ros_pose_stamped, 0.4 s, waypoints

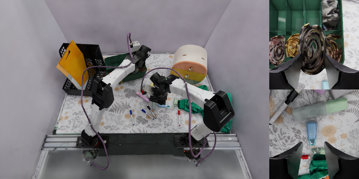R 246 -133 78, 10 16 -98, 97 -22 7, 44. L 505 35 168, 79 21 -57, 26 -97 1, 45. Camera -129 24 849, 52 2 -86, 0 -100 -2
right_pose: {position: {x: 0.2462, y: -0.1335, z: 0.0781}, orientation: {x: -0.776, y: -0.623, z: -0.092, w: 0.030}}
right_gripper: {position: 0.0440}
left_pose: {position: {x: 0.5054, y: 0.0355, z: 0.1679}, orientation: {x: -0.878, y: -0.118, z: -0.460, w: 0.057}}
left_gripper: {position: 0.0447}

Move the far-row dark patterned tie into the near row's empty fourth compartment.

right_pose: {position: {x: 0.2460, y: -0.1333, z: 0.0781}, orientation: {x: -0.776, y: -0.624, z: -0.092, w: 0.031}}
right_gripper: {position: 0.0436}
left_pose: {position: {x: 0.5045, y: 0.0371, z: 0.1550}, orientation: {x: -0.887, y: -0.117, z: -0.444, w: 0.060}}
left_gripper: {position: 0.0395}
